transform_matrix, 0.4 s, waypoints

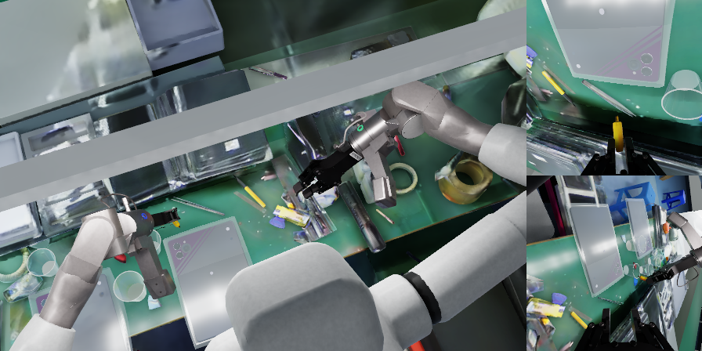R 311 -196 208, 0 83 -56, 31 53 79, 25. L 419 67 122, 25 -41 -87, 24 90 -36, 11. Camera -58 94 1329, 36 -19 -92, -47 -88 0
right matrix: -0.950 0.313 -0.004 0.311 0.172 0.534 0.828 -0.196 0.262 0.786 -0.561 0.208; gripper: 0.025
left matrix: -0.937 0.238 0.254 0.419 0.118 0.903 -0.412 0.067 -0.328 -0.357 -0.875 0.122; gripper: 0.011

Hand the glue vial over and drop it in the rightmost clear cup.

right matrix: -0.950 0.313 -0.004 0.311 0.172 0.534 0.828 -0.196 0.262 0.785 -0.561 0.208; gripper: 0.026
left matrix: -0.852 0.261 0.453 0.417 0.183 0.961 -0.209 0.127 -0.490 -0.095 -0.866 0.098; gripper: 0.000
